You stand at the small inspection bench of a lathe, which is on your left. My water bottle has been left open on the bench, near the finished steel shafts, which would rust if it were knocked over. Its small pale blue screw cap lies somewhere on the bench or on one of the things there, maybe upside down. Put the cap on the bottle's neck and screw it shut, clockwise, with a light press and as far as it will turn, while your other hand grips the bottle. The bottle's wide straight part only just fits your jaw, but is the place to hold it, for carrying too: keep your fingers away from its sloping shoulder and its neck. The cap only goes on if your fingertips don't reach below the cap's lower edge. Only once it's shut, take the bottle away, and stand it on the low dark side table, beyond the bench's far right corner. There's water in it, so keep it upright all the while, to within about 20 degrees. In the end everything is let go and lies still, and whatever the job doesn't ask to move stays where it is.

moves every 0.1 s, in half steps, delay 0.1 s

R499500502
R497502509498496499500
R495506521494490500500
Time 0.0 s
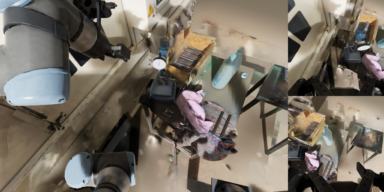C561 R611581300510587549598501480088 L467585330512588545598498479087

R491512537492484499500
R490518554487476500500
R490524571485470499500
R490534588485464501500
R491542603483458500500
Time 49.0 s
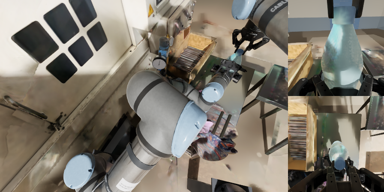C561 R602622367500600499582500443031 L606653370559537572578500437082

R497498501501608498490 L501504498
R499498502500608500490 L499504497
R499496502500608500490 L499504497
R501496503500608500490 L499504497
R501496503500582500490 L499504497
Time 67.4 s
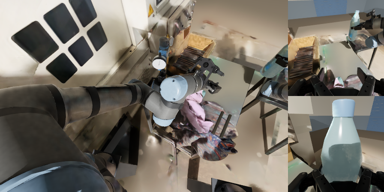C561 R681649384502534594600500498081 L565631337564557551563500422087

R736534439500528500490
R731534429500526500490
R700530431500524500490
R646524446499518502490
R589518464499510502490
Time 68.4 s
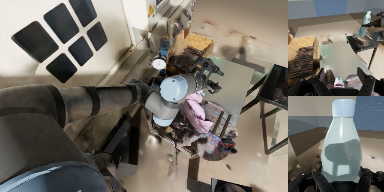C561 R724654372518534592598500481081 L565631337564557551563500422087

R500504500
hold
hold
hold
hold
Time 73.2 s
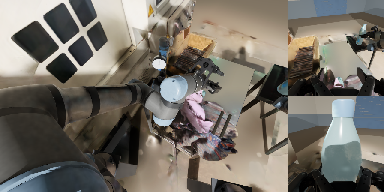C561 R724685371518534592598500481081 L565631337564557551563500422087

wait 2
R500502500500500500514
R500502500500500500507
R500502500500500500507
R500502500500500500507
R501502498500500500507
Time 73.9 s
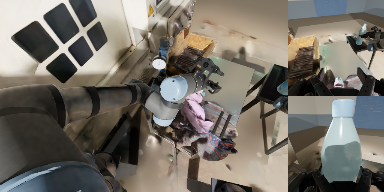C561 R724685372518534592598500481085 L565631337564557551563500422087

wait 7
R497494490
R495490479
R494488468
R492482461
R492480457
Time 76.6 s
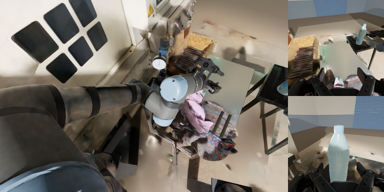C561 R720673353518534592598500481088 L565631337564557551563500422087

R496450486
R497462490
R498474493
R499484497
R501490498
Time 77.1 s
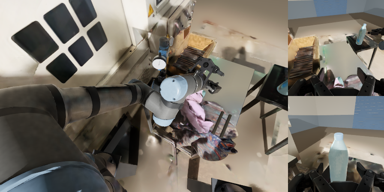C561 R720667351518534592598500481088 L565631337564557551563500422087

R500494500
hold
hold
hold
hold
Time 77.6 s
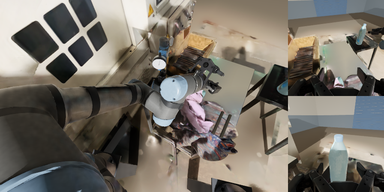C561 R720665351518534592598500481088 L565631337564557551563500422087

hold
hold
hold
hold
hold
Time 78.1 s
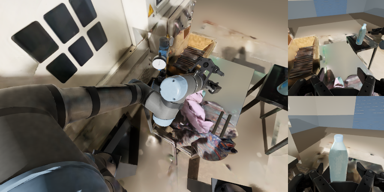C561 R720665351518534592598500481088 L565631337564557551563500422087

hold
hold
hold
hold
hold
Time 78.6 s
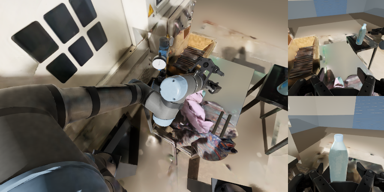C561 R720666351518534592598500481088 L565631337564557551563500422087

done
